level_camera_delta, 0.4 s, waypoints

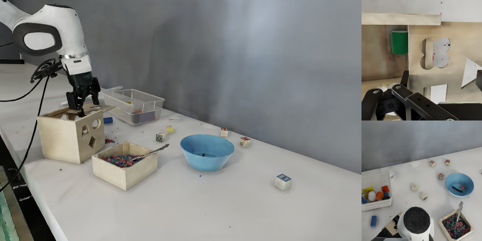R -324 236 763, 6 97 25, 21 -26 94, 88. Camera 362, 1 32 95, 100 -5 0

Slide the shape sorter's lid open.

R504497511501503501499
